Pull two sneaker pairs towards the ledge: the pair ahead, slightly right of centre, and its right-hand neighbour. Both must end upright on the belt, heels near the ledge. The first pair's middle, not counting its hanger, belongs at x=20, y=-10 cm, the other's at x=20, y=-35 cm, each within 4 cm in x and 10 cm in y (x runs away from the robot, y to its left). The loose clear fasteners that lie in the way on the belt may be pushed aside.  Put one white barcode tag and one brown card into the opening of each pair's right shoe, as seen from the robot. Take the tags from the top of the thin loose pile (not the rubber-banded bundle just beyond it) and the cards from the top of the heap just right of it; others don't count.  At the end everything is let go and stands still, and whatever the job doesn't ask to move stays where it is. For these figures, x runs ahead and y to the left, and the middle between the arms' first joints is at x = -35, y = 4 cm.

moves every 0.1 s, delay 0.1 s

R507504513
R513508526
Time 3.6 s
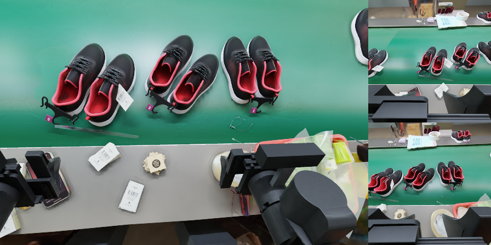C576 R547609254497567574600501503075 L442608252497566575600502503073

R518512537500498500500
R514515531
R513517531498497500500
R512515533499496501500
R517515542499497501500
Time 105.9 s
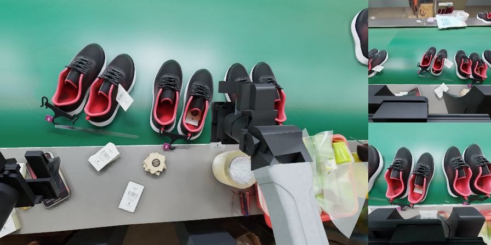C576 R545633271500593537600499502043 L442607252497566575600502503073

R533494532510495500500
R533495532510495500500
R538495535511494500500
R531496529509496500500
R534496528510496499500
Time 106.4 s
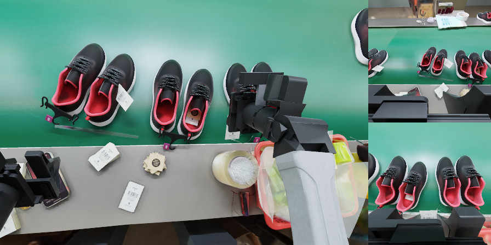C576 R558633280497590544600500507043 L442607252497566575600502503073

R535495529510495499500
R541495533512495499500
R534495528510497499500
R537496526510497499500
R537496527511496499500
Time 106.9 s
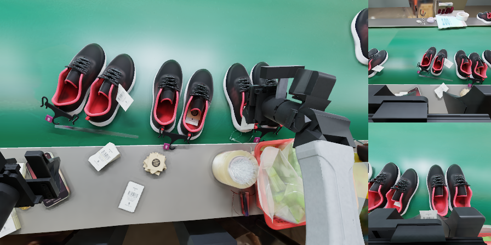C576 R571634287496586550599499510043 L442607252497566575600502503073

R543496531512496499500
R536496525510497499500
R539496524511498499500
R539496524511497499500
R541495527512497499500
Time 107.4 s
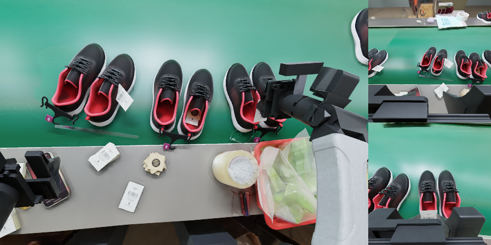C576 R582634293494583556599499512043 L442607252497566575600502503073

R537496524511498499500
R534497520510498499500
R528496518509497499500
R526495519509497499500
R525495517508498498500
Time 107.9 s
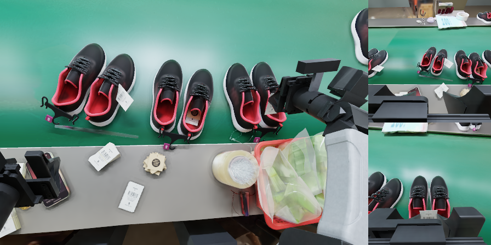C576 R593635300491577563599499515043 L442607252497566575600502503073

R524496514507499498500
R522497512506500499500
R520497511506500499500
R520498510505500499500
R520498510505500499500
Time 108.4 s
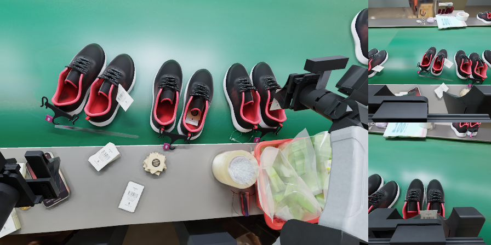C576 R598634302490574566599498517043 L442607252497566575600502503073

R520498510505500499500
R517499506504500499500
R514499504503501499500
R512499504503501499500
R511499504503501499500
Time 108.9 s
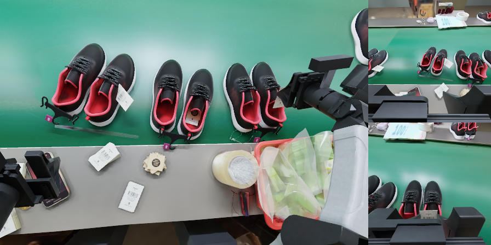C576 R601634304490572568598498517043 L442607252497566575600502503073

R511499504503501499500
R511499504503501499500
R510499504
R508500503
R504499503
R501498502
R499497502
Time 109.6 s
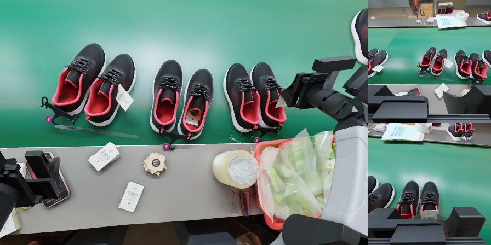C576 R603634305491571570599497516043 L442607252497566575600502503073

R499498501
hold
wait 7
R501505500499500500500
R502508500498500500500
R502515500497500501500
